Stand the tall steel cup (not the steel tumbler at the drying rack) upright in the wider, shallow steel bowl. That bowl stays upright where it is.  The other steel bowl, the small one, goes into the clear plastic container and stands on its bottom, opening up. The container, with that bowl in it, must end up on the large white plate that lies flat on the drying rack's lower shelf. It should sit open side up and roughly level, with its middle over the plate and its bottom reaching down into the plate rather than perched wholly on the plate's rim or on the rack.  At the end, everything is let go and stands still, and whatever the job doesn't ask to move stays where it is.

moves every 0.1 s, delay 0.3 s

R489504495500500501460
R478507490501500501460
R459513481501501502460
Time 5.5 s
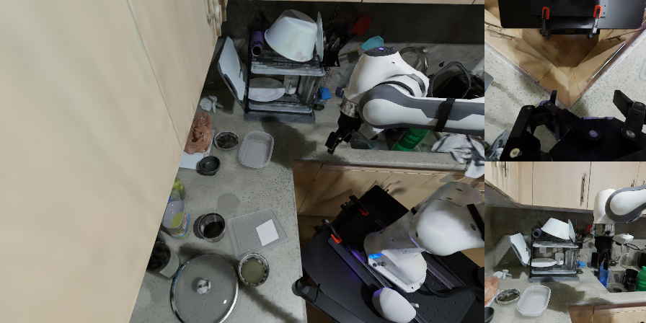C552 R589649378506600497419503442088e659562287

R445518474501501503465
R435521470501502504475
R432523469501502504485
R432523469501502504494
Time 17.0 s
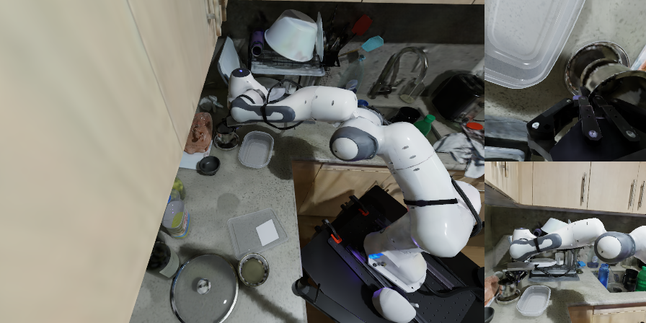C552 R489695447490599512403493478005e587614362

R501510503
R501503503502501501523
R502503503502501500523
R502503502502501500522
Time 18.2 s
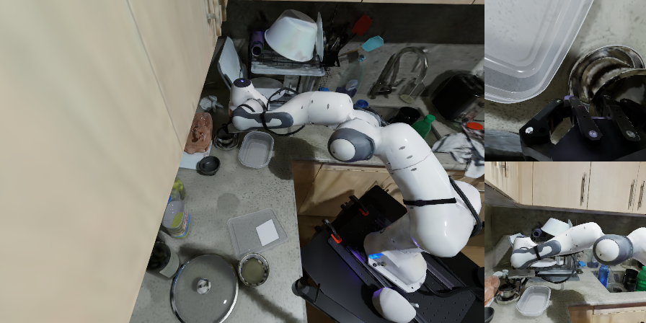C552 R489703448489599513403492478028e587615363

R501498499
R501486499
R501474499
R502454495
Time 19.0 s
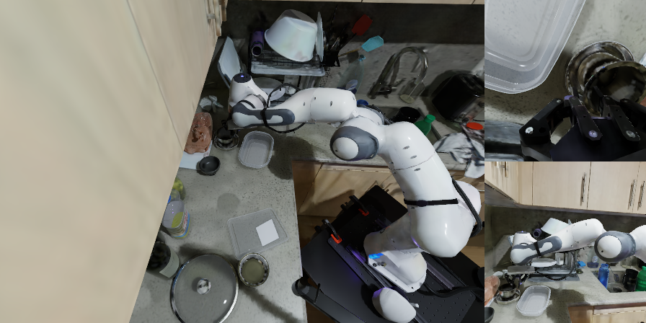C552 R489694448488598515403491479028e588611362

R520502414495489498500
R521507412495488499500
R523507412496488500500
R523505412496488500500
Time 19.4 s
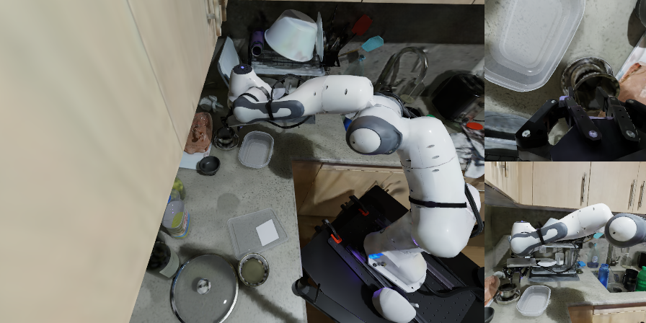C552 R491683432489599513404493472041e593595355

R522502412496488500500
R520501413496488500500
R518500414496488501500
R517500416496487501500
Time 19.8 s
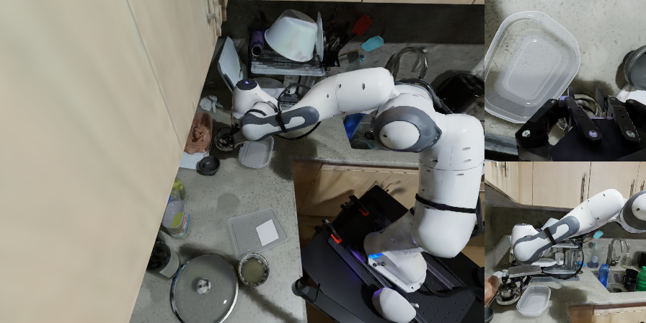C552 R496686408490599509407494463041e599581346

R516500417497487501500
R515500418497487501500
R514499418497487502500
R513499418496486502500
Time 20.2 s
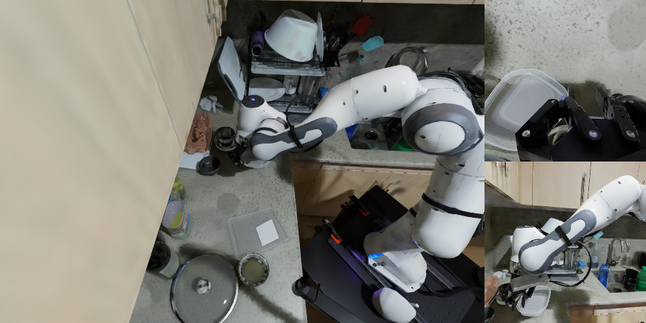C552 R500688387491599505411494456041e605573338

R513498419496486502500
R512498420497486502500
R511498421497487502500
R510498420497487502500
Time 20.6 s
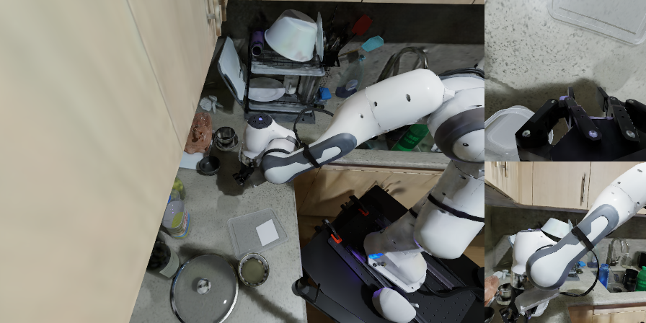C552 R506690359492600501416493445041e610567328

R510498420497486501500
R509498421496486501500
R508498421496486502500
R507498424496485502500
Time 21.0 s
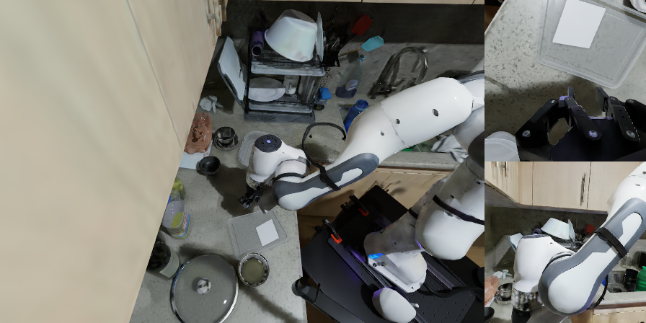C552 R511691336492600498423493437041e614563320

R506499427496484502500
R504501433496487502500
R502503438497491502500
R500506448497494502500
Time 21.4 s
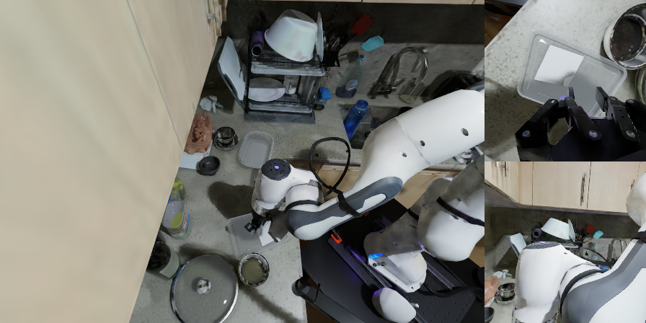C552 R515692313494600494431492429041e617561313

R498508455498497502500
R495505469498499502500
R492502480
R490500488
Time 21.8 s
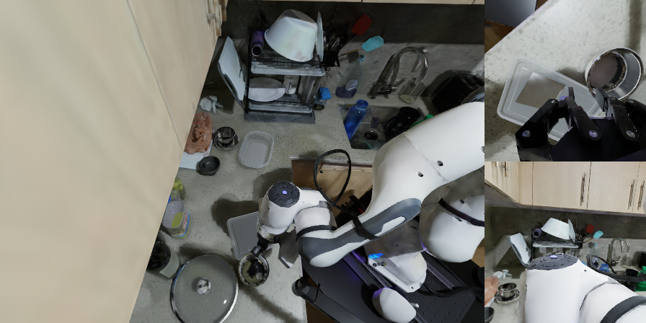C552 R519695298494600493436491424040e618561310

R488498491
R488498491
R489498492
R490499493
